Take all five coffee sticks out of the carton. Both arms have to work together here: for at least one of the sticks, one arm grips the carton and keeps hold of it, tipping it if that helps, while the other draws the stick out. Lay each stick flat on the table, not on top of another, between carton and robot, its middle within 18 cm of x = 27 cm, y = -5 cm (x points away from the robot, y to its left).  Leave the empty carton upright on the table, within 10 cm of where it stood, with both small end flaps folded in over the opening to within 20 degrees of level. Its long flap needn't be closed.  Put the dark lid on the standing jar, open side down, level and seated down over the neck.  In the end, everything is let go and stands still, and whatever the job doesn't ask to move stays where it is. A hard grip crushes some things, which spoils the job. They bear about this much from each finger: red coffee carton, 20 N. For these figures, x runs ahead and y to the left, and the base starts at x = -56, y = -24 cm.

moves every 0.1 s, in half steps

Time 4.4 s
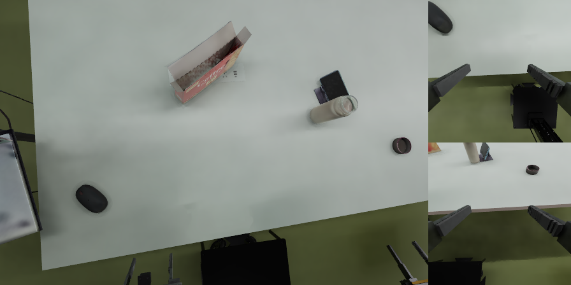C580 R681654186495561579600501506092e703635063 L480652189498594533600500507092e476638129 E500537

R515494511504506500500e494504501 B500500499
R561466541516522499500e473514508
R623444563528542500500e449524514
R679428563538558499500e428528520
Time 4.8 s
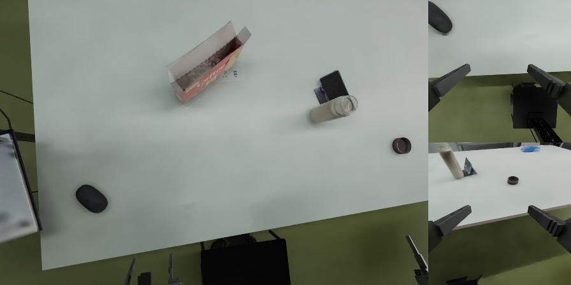C580 R700647195513550586599502484092e696638065 L480652189498595533600500507092e476638129 E500537

R726426537543572496500e409532528
R756434491541582493500e394530539
R758458433535584491500e384524546
R737492379527582488500e380514546
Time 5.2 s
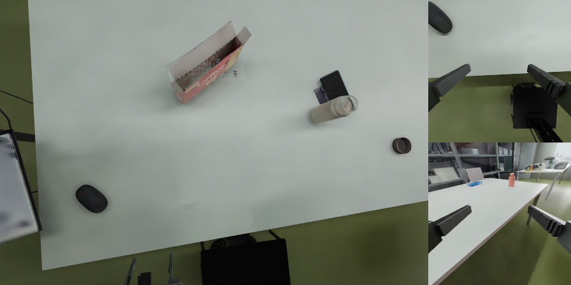C580 R753637188564525572573508432092e675643072 L480652189498594533600500507092e476638129 E500537

R688528343515574487500e382502546
R639560325503566490500e386492549
R584580330495554494500e396486547
R540584353488540495500e412480539
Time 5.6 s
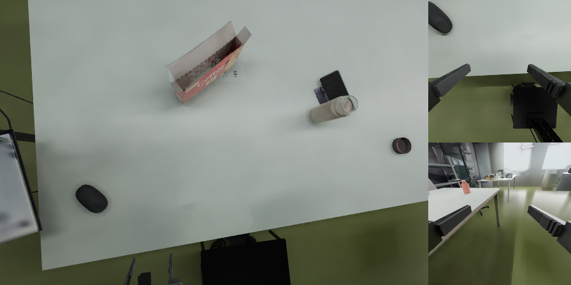C580 R780650153591518537537504407092e653642081 L480652189498594533600500506092e476638129 E500537

R508582382486528497500e425478532
R491562419488518499500e446480524
R490536455492510501500e469488515
R495512484e487494507
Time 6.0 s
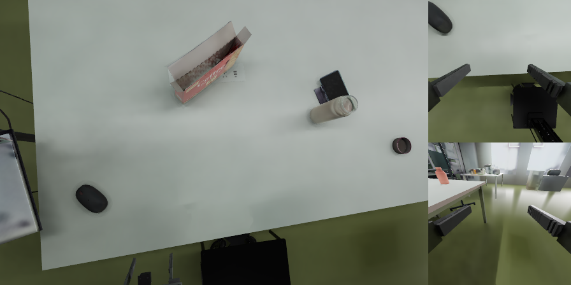C580 R780662138595520524525497403092e643639086 L480652189498594533600500506092e476638129 E500537

hold
R498496500
R498496500
hold
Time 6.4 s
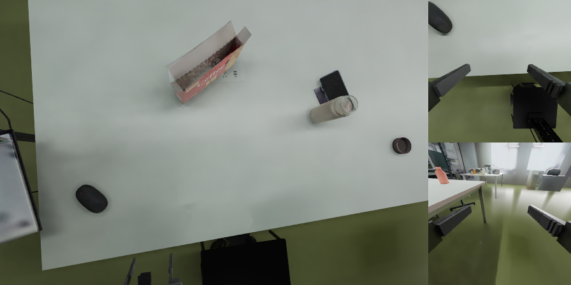C580 R780662138595521524525497403092e643639086 L480652189498594533600500506092e476638129 E500537

hold
L504502502500498498500e502502500
L515506511501490490500e512502501
L530514523500478478500e524504502
L545518534501470466500e536506501
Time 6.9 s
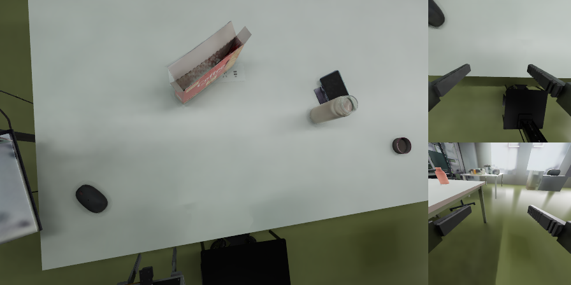C580 R780662138595520524525497403092e643639086 L484654192504594533598489518092e480638130 E500537

L555522541500462458500e544506502
L568526548496454451500e554506503
L580526551491450445500e562504503
L588526554487446437500e566502502
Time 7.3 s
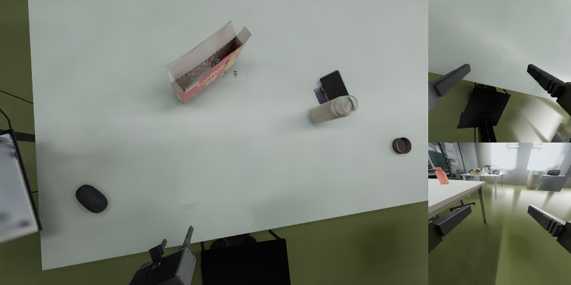C580 R780662138595520524525497403092e643639086 L498659203528589535574457552092e491639130 E500537

L592526554484444432500e570500498
L592524550480444432500e571498496
L596522548476444432500e573494496
L597518544471448433500e569490496
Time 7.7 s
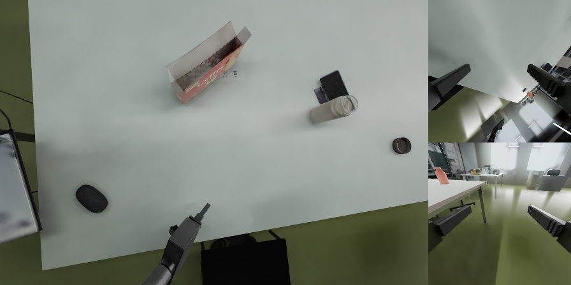C580 R780662138595520524525497403092e643639086 L518665214554574540517444581092e506639129 E500537

L591516538469452435500e563488495
L584512531469458439500e559486495
L574508524470464447500e550486496
L562506521476472456500e543488496
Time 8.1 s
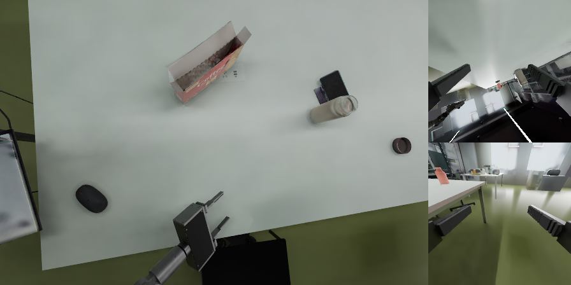C580 R780662138595520524525497403092e643639086 L535668220570557544471467590092e517636128 E500537

L545504514483480468500e531490495
L523502508489488483500e516496495
L510500503497496494500e506498499
hold
